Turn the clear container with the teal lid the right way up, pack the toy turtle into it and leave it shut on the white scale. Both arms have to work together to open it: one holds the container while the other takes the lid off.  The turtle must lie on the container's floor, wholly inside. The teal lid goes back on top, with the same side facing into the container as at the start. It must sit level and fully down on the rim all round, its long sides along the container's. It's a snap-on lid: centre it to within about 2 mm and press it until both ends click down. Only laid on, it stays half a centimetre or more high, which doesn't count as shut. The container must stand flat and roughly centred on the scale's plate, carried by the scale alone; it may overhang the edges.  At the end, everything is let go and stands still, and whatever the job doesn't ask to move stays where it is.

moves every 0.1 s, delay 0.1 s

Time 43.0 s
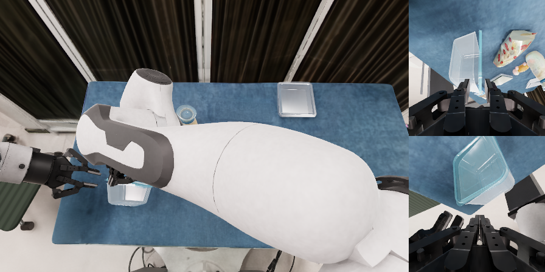C567 R436668287456582463568504427002e536557240 L422675293573568497523480595024e422548222

R499520492518489504499 L500503506504500500500
R498515498510493503499 L500503505504500500500
R496509502506495503499 L500503505503500500500
R493502503504496503499 L501503504
R491499503503496503499 L501502503
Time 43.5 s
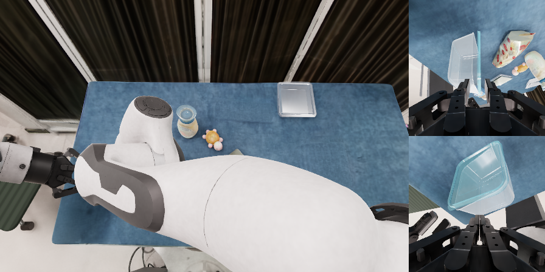C567 R438673285458586472573514433002e536555235 L421676294573569498523478595024e422548222

R490498503502496503499 L501502502
R490499503502497503499 L501501501
R490499502501497502499 L500501501
R491499502
R492500501
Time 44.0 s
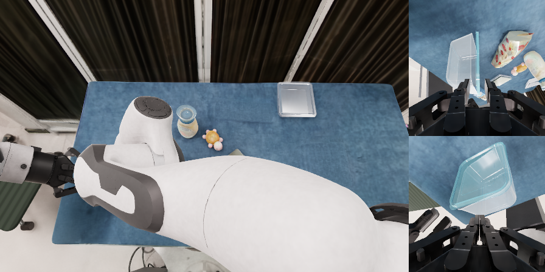C567 R437673285457586472574516435002e536555235 L422676294573569499523477595024e422548222

R494501501
R497502501
R499502501
hold
hold
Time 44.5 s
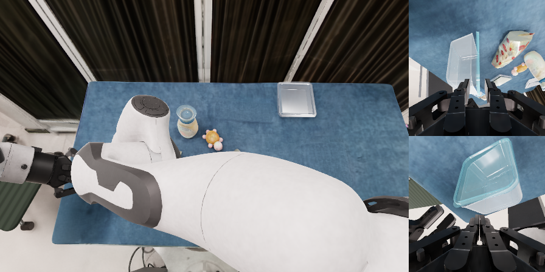C567 R435673285456585471575517435002e536556236 L422676294573569499523477595024e421548223

R502500500
R502499500
R502499500
R502499500
R502499499
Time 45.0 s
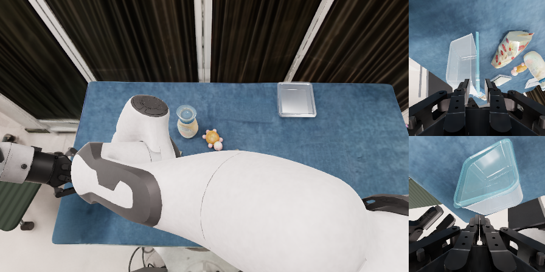C567 R435673285457585472575517436002e535556237 L422676295573569499523477595024e421548223

R502499499
R502499499
R502499499
R502499499
R502499499
R502499499
R502503499 L502502499500498500500
R502506499 L504504498500497500500
R502509499 L505505498500497500500
R502512499 L507507497
R501514499 L508508497
R500515500 L509509497
